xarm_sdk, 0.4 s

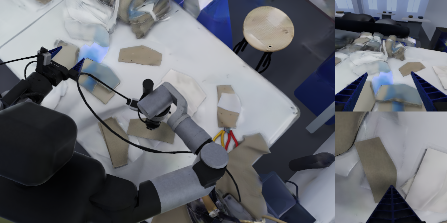R 342 -171 65, 0 14 -99, 100 -2 0, 0. L 441 203 207, 95 -17 -25, -17 -98 5, 103. Camera 60 -322 1274, 26 9 -96, 34 -94 0
right.set_servo_cartesian([341.8, -171.4, 64.5, -179.8, -7.9, 89.0])
right.set_gripper_position(0)
left.set_servo_cartesian([440.8, 203.2, 207.4, 169.2, -75.2, 0.8])
left.set_gripper_position(850)

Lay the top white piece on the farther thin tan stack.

right.set_servo_cartesian([357.0, -175.1, 59.9, -180.0, -8.1, 84.9])
right.set_gripper_position(123)
